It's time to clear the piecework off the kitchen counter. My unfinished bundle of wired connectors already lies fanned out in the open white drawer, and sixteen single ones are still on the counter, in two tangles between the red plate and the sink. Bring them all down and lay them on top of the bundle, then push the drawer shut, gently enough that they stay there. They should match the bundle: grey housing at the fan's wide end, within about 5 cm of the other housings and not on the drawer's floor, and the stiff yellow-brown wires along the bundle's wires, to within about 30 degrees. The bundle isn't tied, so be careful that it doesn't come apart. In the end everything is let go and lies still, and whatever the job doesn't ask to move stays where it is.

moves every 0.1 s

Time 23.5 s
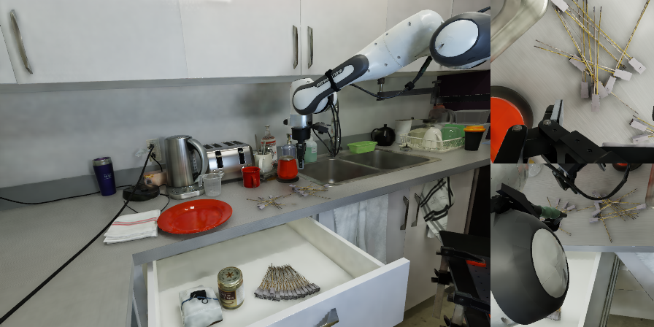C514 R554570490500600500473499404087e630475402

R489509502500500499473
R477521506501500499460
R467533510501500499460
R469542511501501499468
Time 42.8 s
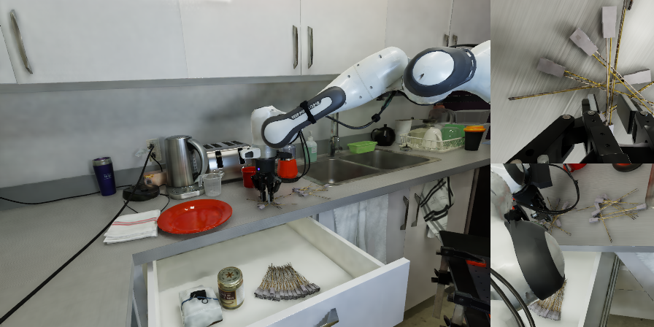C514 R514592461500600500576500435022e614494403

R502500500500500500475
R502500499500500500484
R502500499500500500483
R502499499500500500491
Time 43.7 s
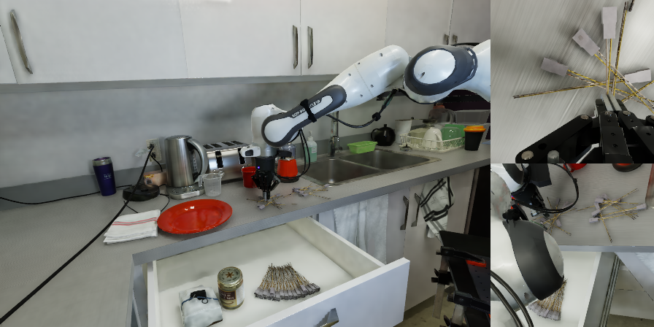C514 R513590462499600501576502435001e614492403

R504462498
R505466496
R505472495
R504483495498500498498
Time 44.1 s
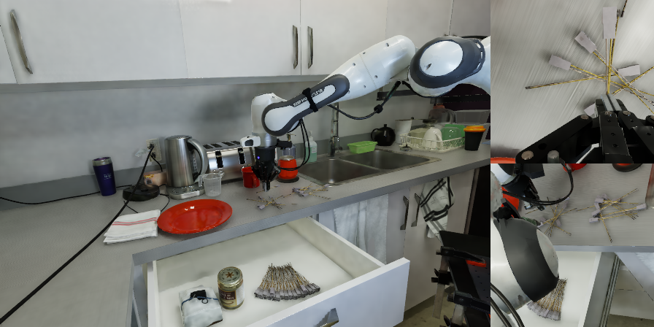C514 R514581463499600502576503435001e616489402

R503491495497500498498
R502496495497500498498
R501497495497500499498
R501496495
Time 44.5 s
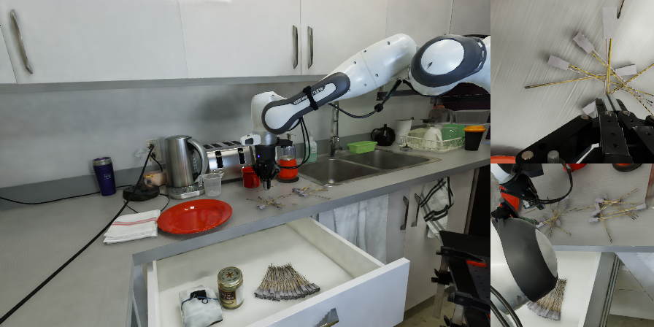C514 R515580463499600502576502435001e616488401

R500496495
R500496496
R499496497
R498497498
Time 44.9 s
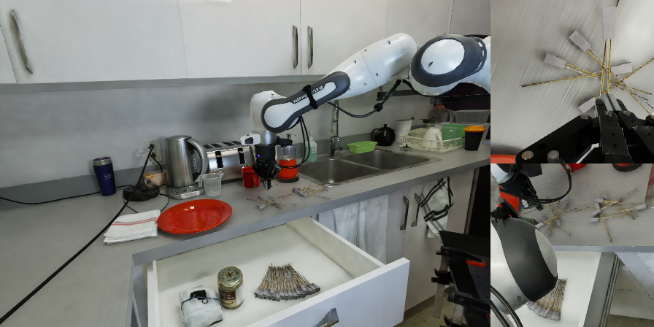C514 R515580462500600501576500435001e616488401

hold
hold
hold
R500502501
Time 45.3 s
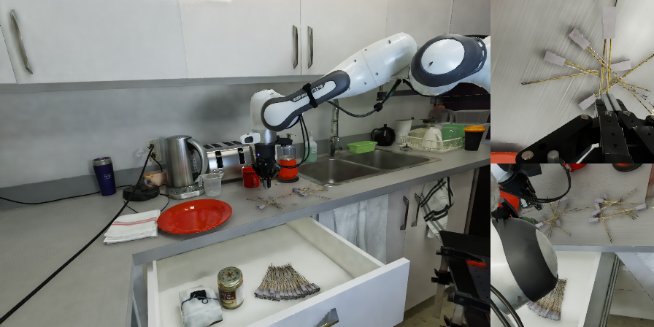C514 R515579461500600500576500435001e616488401

R500502501
R499502500
R499502500
R499502500
R499502500
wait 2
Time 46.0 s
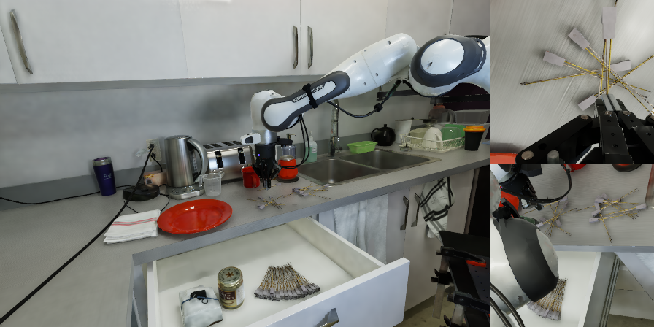C514 R515579461500600500576500435001e616488401

hold
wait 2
R500500497500514500498
R500500492499529500498
R502500481498545499498
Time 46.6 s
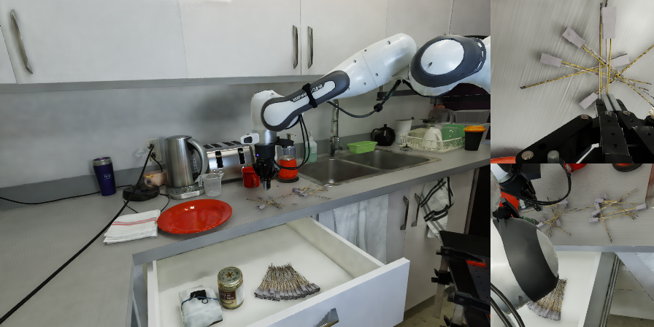C514 R514580460499600498566499425001e616488401

R504500471498553498498
R509499456499560497498
R513497446499564496498
R518495438500568495498
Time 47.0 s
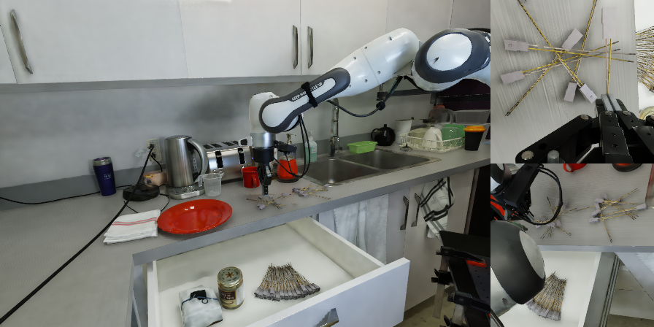C514 R512581448499600493513493401001e615485396

R522494435500570494498
R526497435500572494498
R527501436500572494498
R528511440500571493498
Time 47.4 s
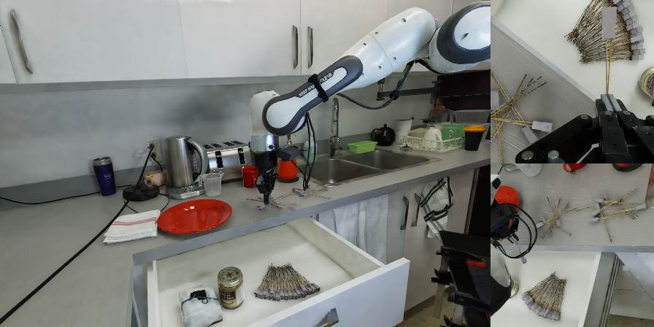C514 R513582427500600490446492416001e616477387

R529520444500570493498
R527535458500567493498
R524547471500565493498
R521556487500557494498
